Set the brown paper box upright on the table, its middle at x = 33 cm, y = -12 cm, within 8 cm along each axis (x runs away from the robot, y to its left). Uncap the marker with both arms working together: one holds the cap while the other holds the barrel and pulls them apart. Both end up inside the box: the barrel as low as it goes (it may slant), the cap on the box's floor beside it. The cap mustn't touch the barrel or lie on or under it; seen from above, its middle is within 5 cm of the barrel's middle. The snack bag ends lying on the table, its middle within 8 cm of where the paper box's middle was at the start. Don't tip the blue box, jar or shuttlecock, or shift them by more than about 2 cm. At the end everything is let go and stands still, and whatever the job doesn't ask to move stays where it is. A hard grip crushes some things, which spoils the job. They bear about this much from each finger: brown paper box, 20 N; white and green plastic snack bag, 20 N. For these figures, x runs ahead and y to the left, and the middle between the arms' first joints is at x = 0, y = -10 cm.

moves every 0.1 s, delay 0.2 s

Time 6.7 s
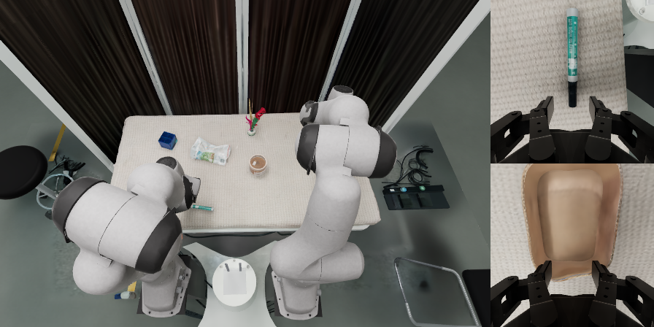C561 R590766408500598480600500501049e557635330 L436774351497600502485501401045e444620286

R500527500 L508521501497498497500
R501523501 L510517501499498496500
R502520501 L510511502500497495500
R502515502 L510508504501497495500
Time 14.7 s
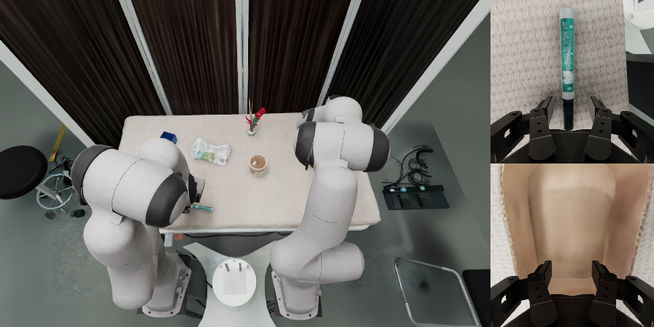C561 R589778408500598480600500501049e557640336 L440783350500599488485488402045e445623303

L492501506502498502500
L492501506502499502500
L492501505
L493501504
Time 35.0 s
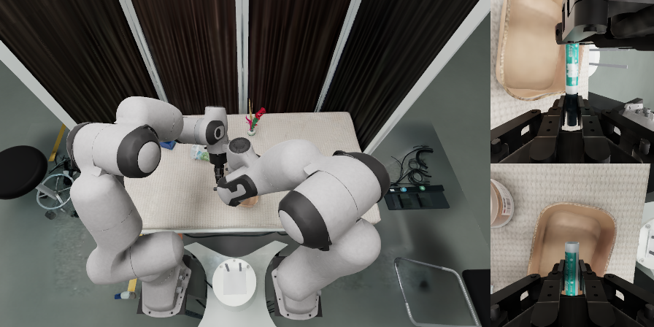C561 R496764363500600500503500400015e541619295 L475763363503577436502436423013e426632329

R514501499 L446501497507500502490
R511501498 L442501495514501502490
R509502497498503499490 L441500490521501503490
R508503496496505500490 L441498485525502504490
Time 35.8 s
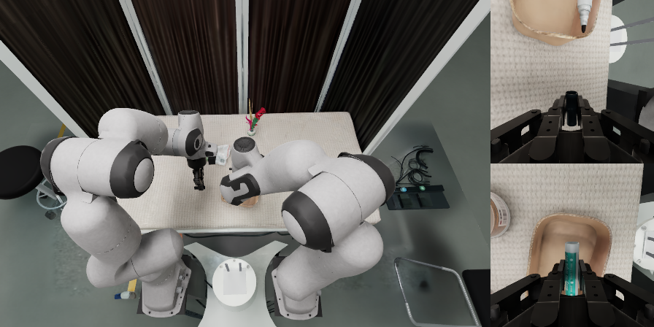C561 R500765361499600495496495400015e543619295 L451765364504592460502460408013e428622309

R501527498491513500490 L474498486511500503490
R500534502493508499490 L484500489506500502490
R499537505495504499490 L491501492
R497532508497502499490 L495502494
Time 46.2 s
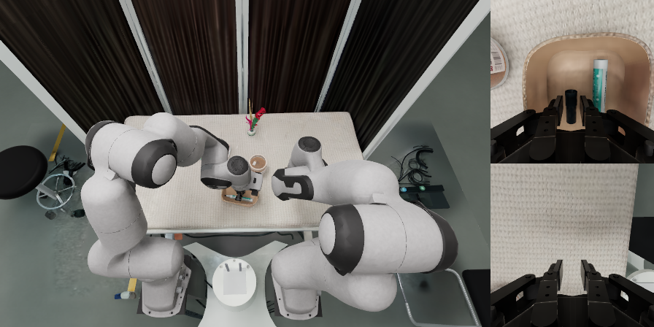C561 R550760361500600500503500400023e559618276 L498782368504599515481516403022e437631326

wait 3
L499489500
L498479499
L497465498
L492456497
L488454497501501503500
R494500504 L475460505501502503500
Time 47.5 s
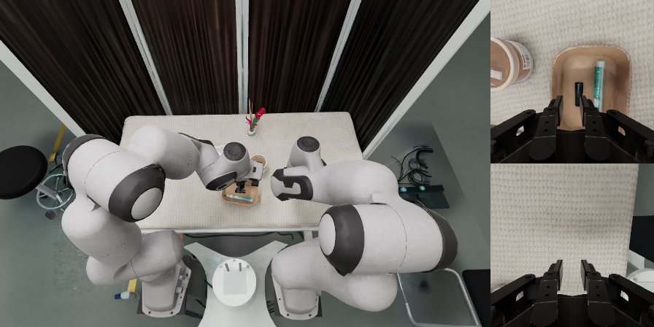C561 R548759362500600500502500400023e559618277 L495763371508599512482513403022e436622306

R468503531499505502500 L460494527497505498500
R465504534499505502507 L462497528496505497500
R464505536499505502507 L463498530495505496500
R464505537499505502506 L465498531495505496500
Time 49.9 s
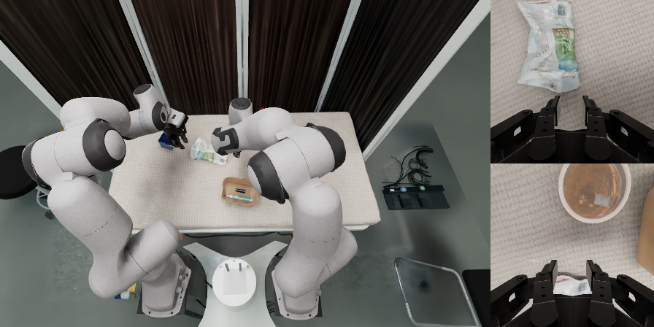C561 R493766410496600503480502402036e528632322 L430764419527596492466502406027e404634328

R492503510499503503500 L496512509497504498500
R492504510499503503500 L494512510497504498500
R492504510499503503500 L494513510497504498500
R491505511499503504500 L494514510497505498500
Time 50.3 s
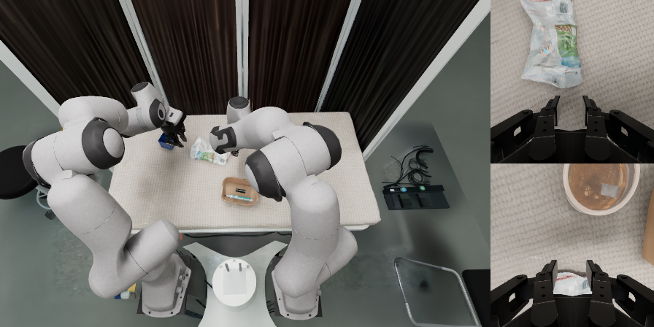C561 R491767412496600503479502402036e527633323 L429764420528595491465501406027e403636329

R493504510499503504500 L496514508498505498500
R495502508499503503500 L498514507498504498500
R497501507499502503500 L500513504498504498500
R498500506499502503500 L501512503498504499500
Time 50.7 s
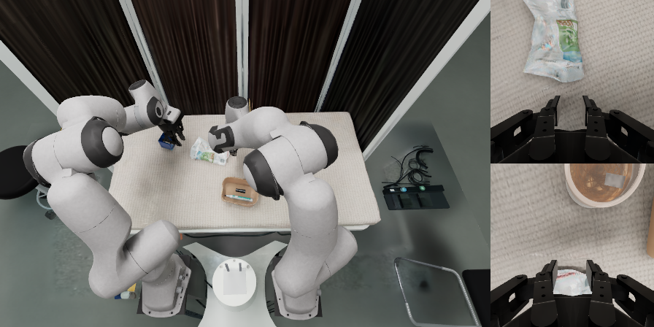C561 R489768413495600503478501402036e526635325 L427764422529595490464501407027e402637330

R498499505499502503500 L501512502498504499500
R498499505499502503500 L501511502498504499500
R499500504 L501511503498503499500
R500500503 L501508503
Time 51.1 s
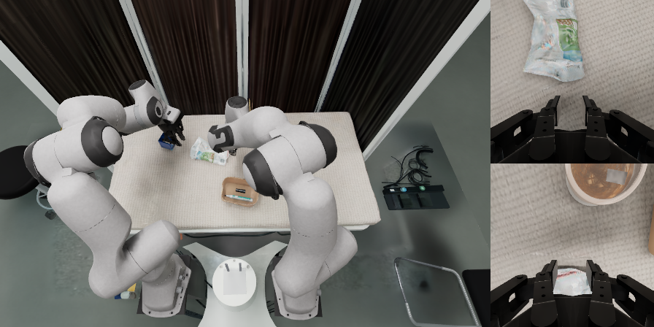C561 R489768414494600502476501403036e525635325 L427765422529595488463500407027e401639332

R502501502 L500505503
R503500502
R503500501 L499498500
R502500500 L499496499
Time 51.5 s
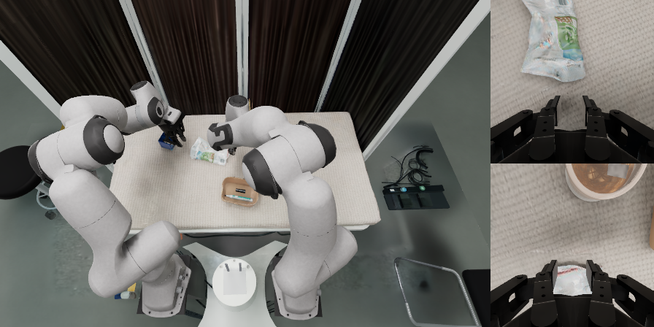C561 R488769414493600502476500403036e525636326 L427768423530594486461499408027e400641334

L500497498
L500497498
L500497497
L500497497
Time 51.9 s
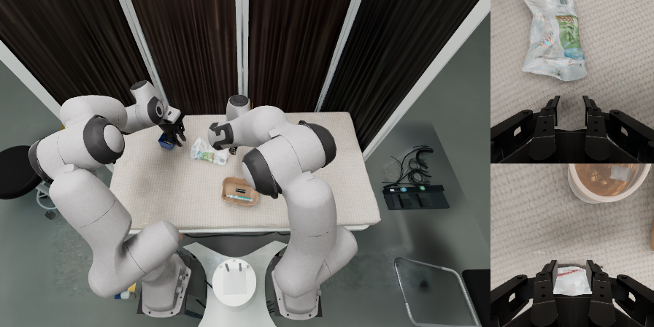C561 R489769415493600502476500403036e525636326 L427768424530594487461499408027e400641334

L500497497
L500497497
L500497497
L500498497
L500499497
L501500497
L501501498
hold
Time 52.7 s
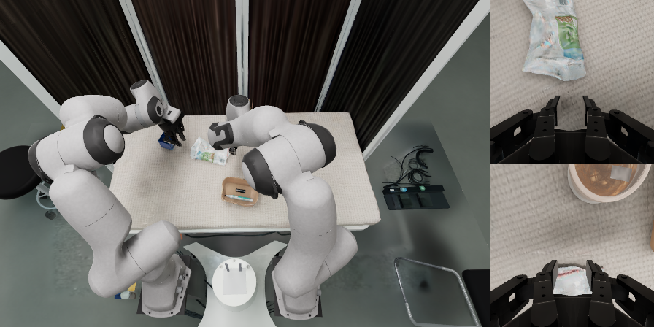C561 R489769415493600502476500403036e525636326 L427767423530595487461499408027e401640334

hold
hold
hold
R499508499 L503509502
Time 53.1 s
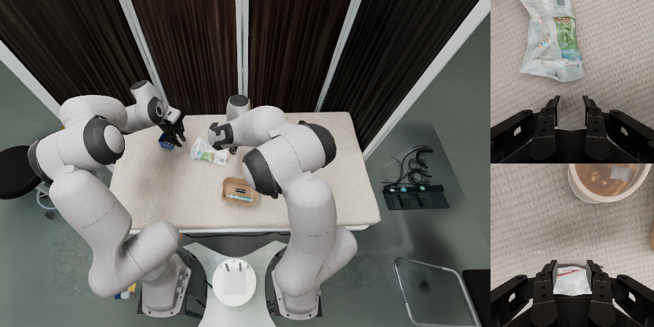C561 R489769415493600502476500403036e525636326 L427768422530594486461499408027e401640334

R498517500 L505517502
R497525500 L508526502
R497529502 L509531503
R497529505 L509533504
R497521507 L506528506
R497516509502501500500 L504525506500499500500
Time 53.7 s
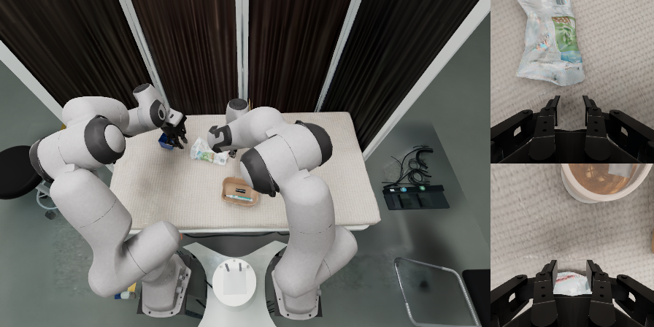C561 R488775412493600500476498403036e523638328 L429772422530594487460500408027e401641335

R497512510 L502522507
R496510510503501501500 L502520507
R496510510503501501500 L502519507
R496508509 L502517507
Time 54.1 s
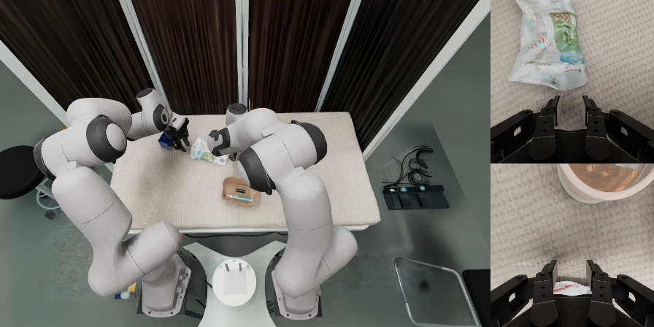C561 R488780412494600499476498403036e522641330 L430777421530594487460500408027e400644337

R497509509 L501517507
R497509510 L500517508
R498509510 L500517508
R498509510 L500517508
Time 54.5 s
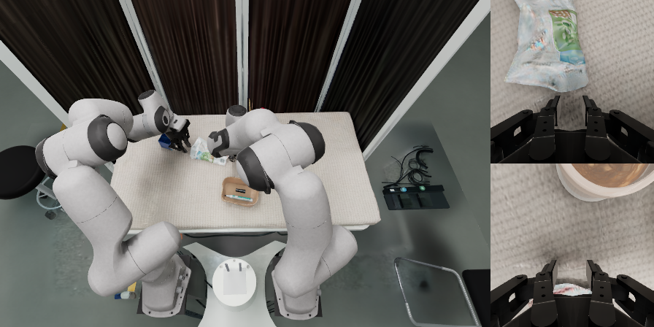C561 R488782412493600500475498403036e521642331 L431779421530594487460500409027e400645338

R498507510 L500515508
R497504509 L500513508
R497503509 L500511508
R497502509 L500510509
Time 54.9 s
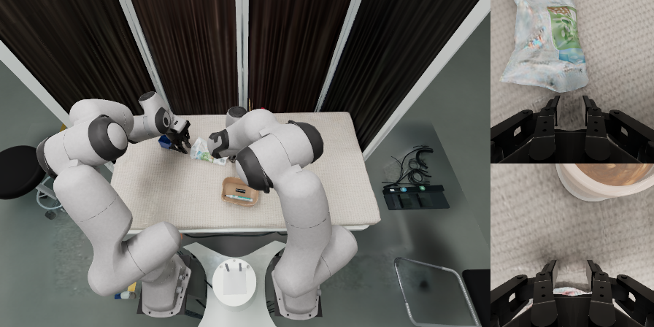C561 R488783412494600500475498403036e521643332 L431780421530594487460500408027e400646339

R498502508 L500509508
R499502505 L500507507
R500501503 L500504505
L500501502
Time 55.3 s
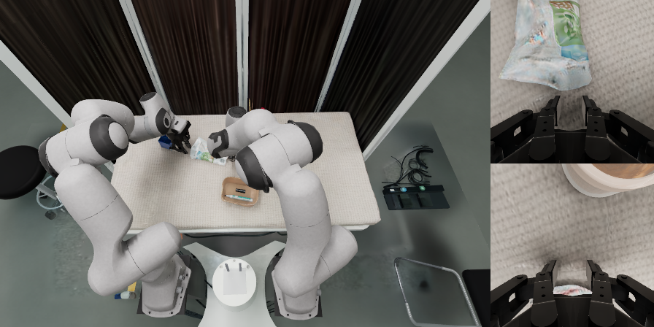C561 R487784414493600502475500403036e521643333 L431783422530595487461499408027e399647340

hold
L500497499
L500497498
L500497498
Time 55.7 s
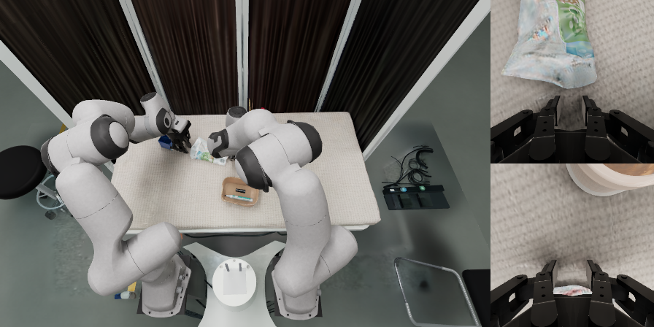C561 R487784415493600502475500403036e521644333 L431783424530594487461500408027e399649341

L500497498
L499497498
L499497498
L499497498
L499497498
L499498498
L500498498
L500499497
L500499497
L500500496
L500500497
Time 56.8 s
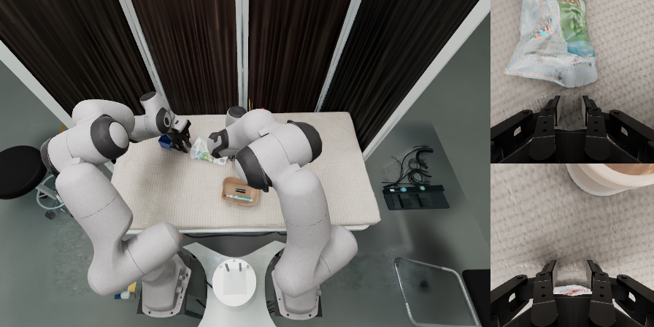C561 R487784415493600502475500403036e521644333 L431783424530595487461500408027e399649341

L500500497
hold
hold
hold
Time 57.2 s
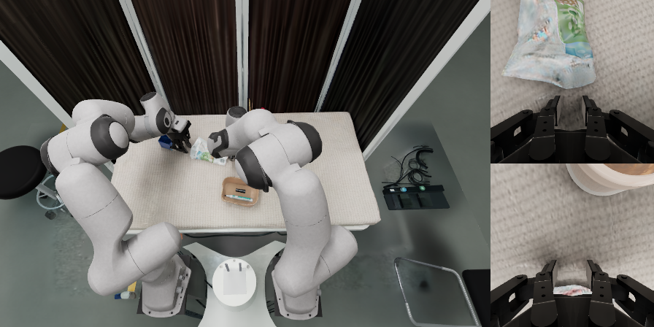C561 R487784415493600502475500403036e521644333 L431783423530595487461499408027e399648341

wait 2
R497499499 L503500500
R494499500 L505500499
R492499500 L508500499
R490499501 L510500499
R490499501 L511500500
R490499502 L510500501
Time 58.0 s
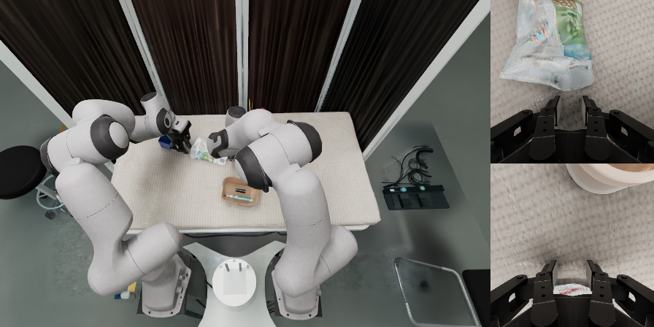C561 R486784415492600502476500403036e520644333 L432783422530594486461499408027e399648341

R491500502 L509500501
R491501502 L508500501
R492501502 L508500501
R491502502 L508499502
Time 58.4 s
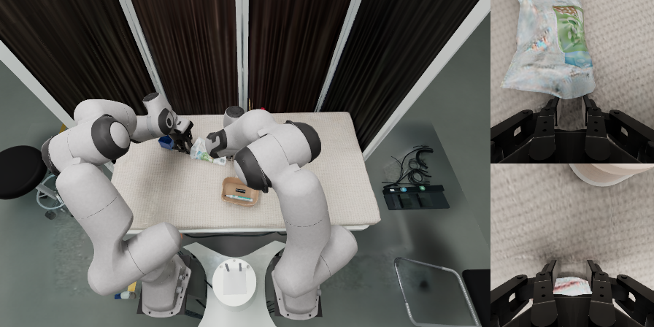C561 R484783415492600503477501403036e520644333 L434783422530594486461498408027e400648341

R490502502 L510499502
R489502501 L511499502
R487502501 L513499502
R486502501 L514499502
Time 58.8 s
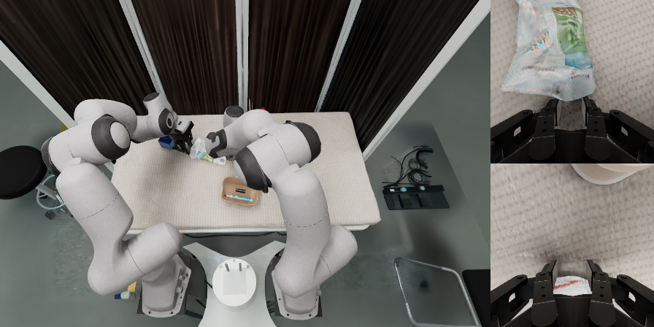C561 R484783415492600503477501403036e520644333 L434783422530594486461498408027e400648341

R485502502 L515499502
R483502502 L517499502
R482503502 L518499502
R481503502 L519499502
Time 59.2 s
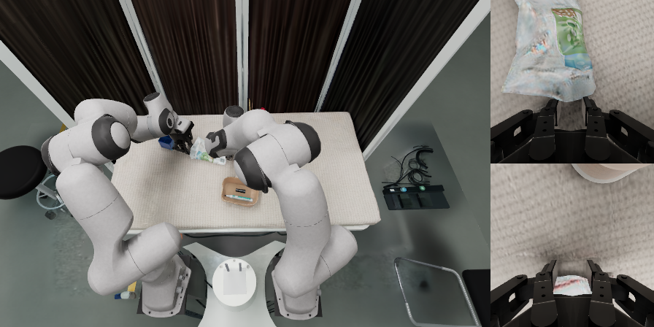C561 R484783415492600503476501403036e520644333 L434782421529595486461498408027e401647341

R481503502 L519499503
R482503501 L519499503
R482502501 L519498503
R482500501 L519497504
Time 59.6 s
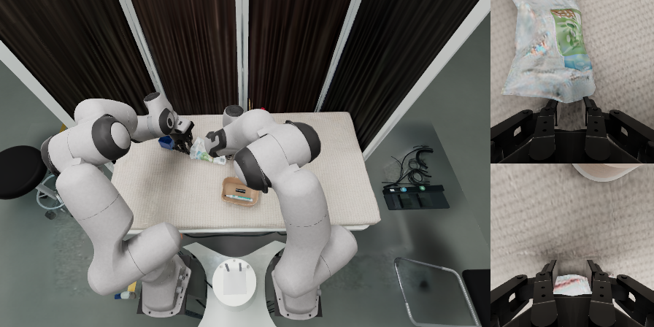C561 R484782416492600503476501403036e520644333 L434782421529595486461498408027e401647340

R482496501 L519492504
R483491500 L519487504
R483486500 L520482503
R483482498 L520479502
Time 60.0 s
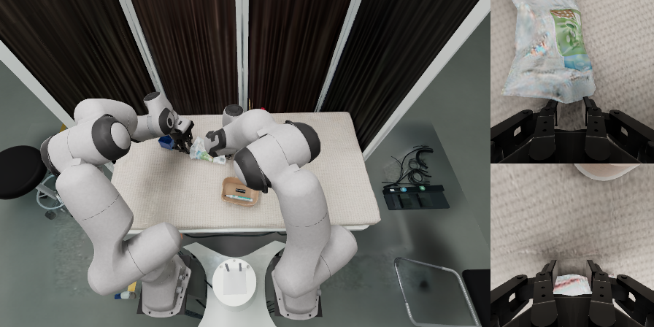C561 R483782416492600503476501403036e520644332 L434781421528595486461498408027e401646340

R483484497 L520483501
R484487496 L520488500500500497500
R484491496 L520494499500500496500
R485494496 L520498499500499495500
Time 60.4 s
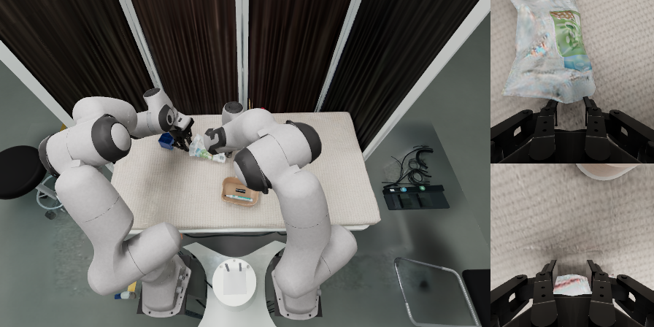C561 R483779417492600503475501403036e520643332 L434776422526596487460498408027e403643338

R485496496 L521500499500499495500
R485496496 L521500500500499495500
R485496496 L521499501500499495500
R485496496 L521499502500499495500
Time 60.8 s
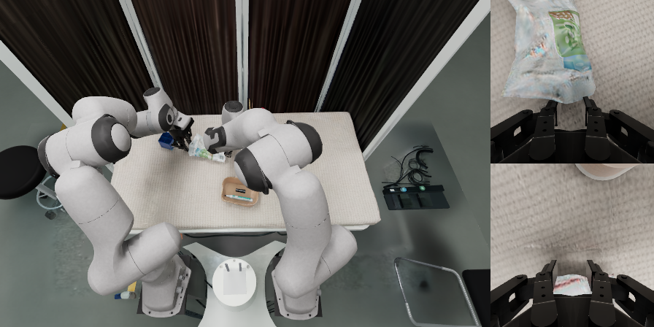C561 R483778417492600502476500403036e520642331 L434775421526596487460498408027e403642337

R485496496 L521499502500499495500
R490489497 L525492501500499495500
R494482497499499499500 L530485501500498495500
R505469497499498499500 L540473499500497495500
R513458497499496499500 L548462497500495495500
R524451496500495499500 L558455495500495495500
R531448494500494499500 L566452493500495495500
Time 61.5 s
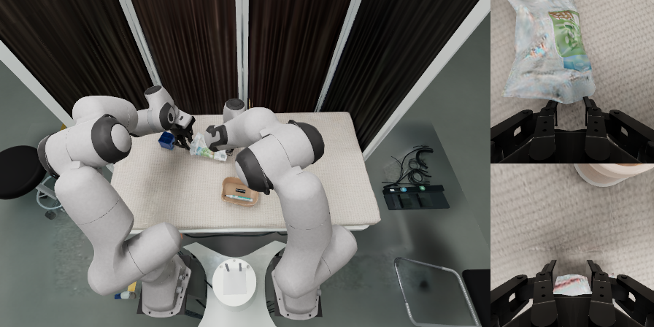C561 R486775418492600502475500403036e522640330 L437772422526596487461498408027e404641336

R534454491500494499500 L569459491499495495500
R534461490500495499500 L569467491499496495500
R528471489500495499500 L563476493499497495500
R528477490500496499500 L563482494499497495500
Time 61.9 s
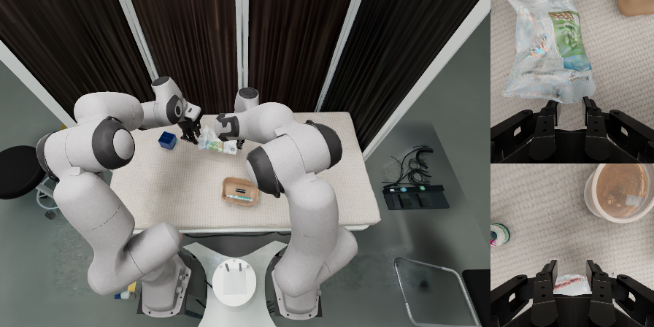C561 R500761419491600502479500402036e529633324 L451758421526596489465499406027e410635331

R529481490499496498500 L564485495499497495500
R527484491499496498500 L562487496499497495500
R530485491499496498500 L565488496499497495500
R533486492499496498500 L568488498499497494500
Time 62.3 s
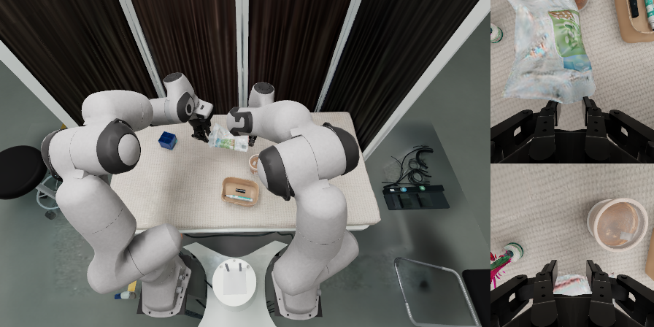C561 R510757419491600502481500402036e534630321 L461754420526596489466499406027e415633329

R530487492499497498500 L565489500500498494500
R533489492499497498500 L568491502500498494500
R534490492499497498500 L569493503500498493500
R531492492499497498500 L566494503500498493500
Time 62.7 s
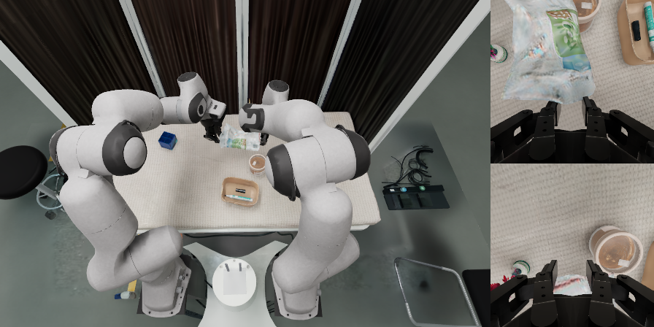C561 R524754418491600502483500402036e539628319 L475751418525596489468498405027e419632329

R533494492499497498500 L568497504500498493500
R535495492499497498500 L570500505500497493500
R532496492499498498500 L567503507500498493500
R534498492 L568506508500498494500
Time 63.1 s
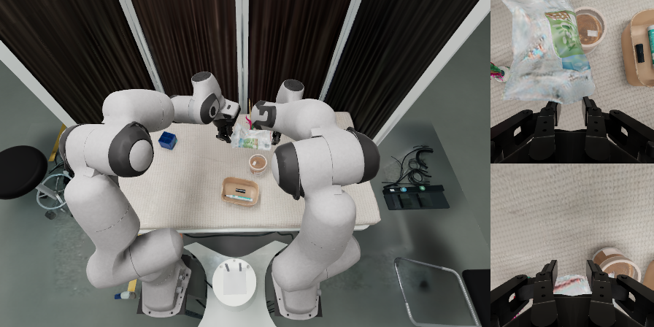C561 R537753418491600502485501401036e542627318 L488749416526596490469498405027e423632330

R534499492498498499500 L568508509500498494500
R530500492498497499500 L564509510499498494500
R532501493498497499500 L566511511499498494500
R533503494498498500500 L567512512500498494500
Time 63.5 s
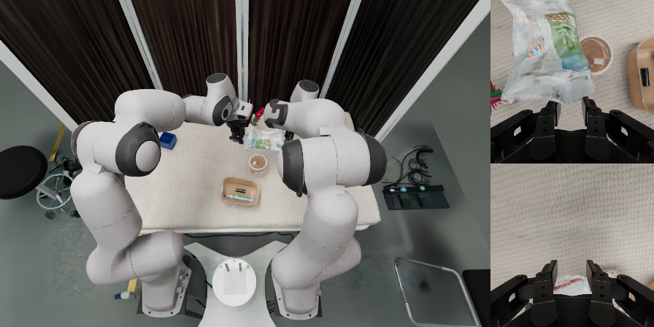C561 R551754418492600503486501401036e546627318 L502749415527596491471499404027e428635332

R529505494 L563513512500498495500
R531508495498498500500 L565514511500498495500
R532511496497498500500 L566515511500498495500
R528513498497498501500 L563515512500498495500
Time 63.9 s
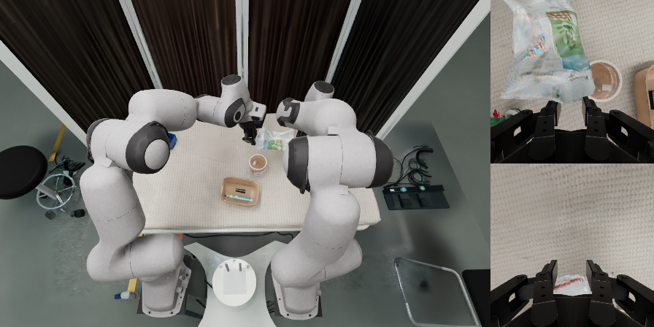C561 R564754417493600503487502401036e549627318 L515751414527596490472498404027e432638337

R530516500497499501500 L565516513500498495500
R531518503497498501500 L566517515501498494500
R528518504497498501500 L563517515501498494500
R529520505497498501500 L564519515501498494500
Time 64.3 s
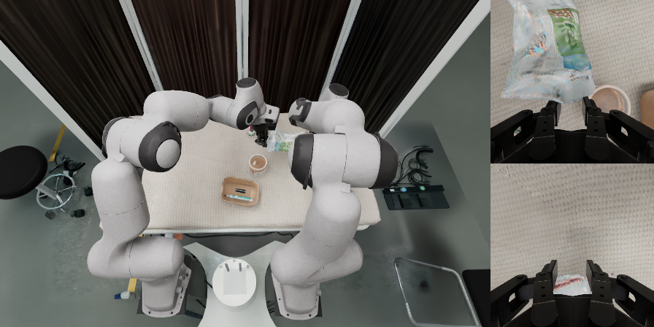C561 R577756416493600503488502401036e552628320 L527754414527596490472498404027e438643341

R530522505497499501500 L565521516500498495500
R527522505 L562521516500498495500
R528525505e513517524 L563524516500498495500
R529528505e514519525 L564526516500499495500
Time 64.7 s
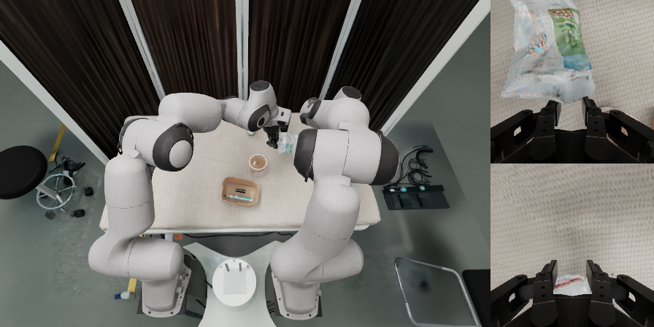C561 R587759416493600503488502401036e554630324 L538757414527596491473498404027e444649344

R524527506 L560526516500499495500
R524531507498500501500 L560529517500500496500
R523535508 L559533518500500496500
R517534508498501501500 L553531518500500496500
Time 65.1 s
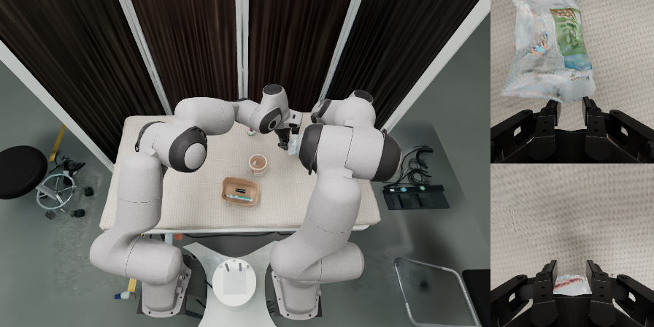C561 R601765416493600502487501401036e559635330 L552763415528596490472498404027e453659348

R514536508 L550533518500501496500
R510536507498501502500 L546535517501501495500
R502534507 L538532516501500495500
R496532506 L531530514501500495500
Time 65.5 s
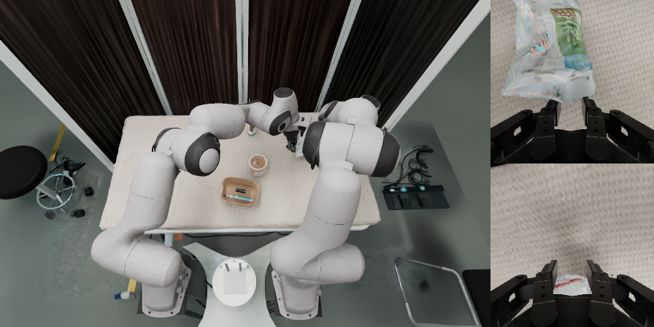C561 R610772417494600503485502401036e562640335 L561771417527596489470498405027e460669350

R489527506498499502500 L525525512501500495500
R486523506498499502500 L522520510501500496500
R484518505498498502500 L520515509501500496500
R484515505498498503500 L520512508502500496500
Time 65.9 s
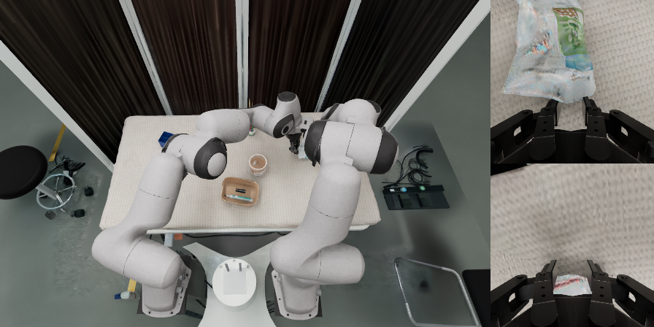C561 R613779417495600503484502401036e564644339 L564778419527596489470497405027e463676351

R491512503498498503500 L514511507502501495500
R498510503498499503500 L508510507502501495500
R505508502498499503500 L501509507502501495500
R512506501498499503500 L493509507501501495500
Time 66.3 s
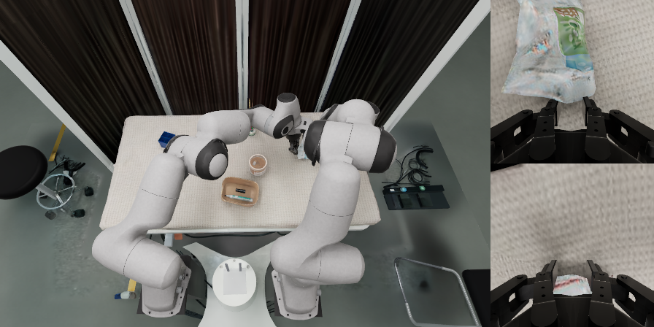C561 R613780418495600502484502401036e565645340 L563779419527596489470497405027e463677352

R517498501498499502500 L485501506501501496500
R522490502 L478492504500502497500
R522472502 L478471501500502497500
R520455501 L480452498500502497500
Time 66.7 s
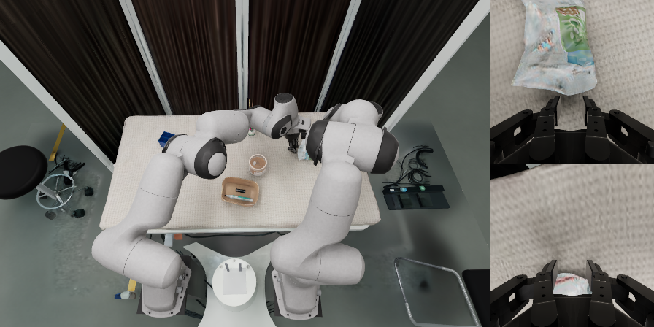C561 R617779417493600502484501401036e566645339 L561779422529595491472499404027e461675352

R515451500 L485449496500503498500
R511451497 L487453493499503498500
R507467494497498499500 L490473491498503499500
R504483493496498499500 L494490491497502498500
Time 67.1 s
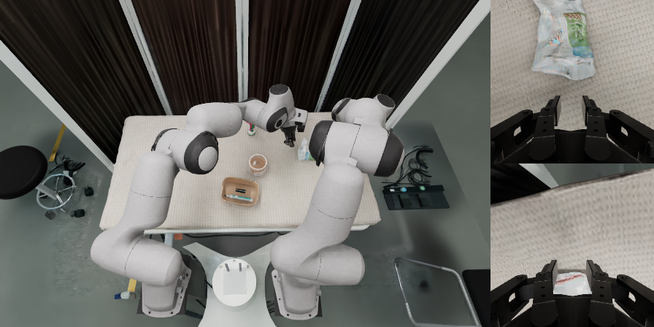C561 R621767419491599504484503401036e567642337 L557764424529595493471502404027e457668351

R503496492495499498500 L496503492496502498500
R504503491495499498500 L498508493496501497500
R504504492495499497500 L499508495496501497500
R504504492495499497500 L500506496497501497500
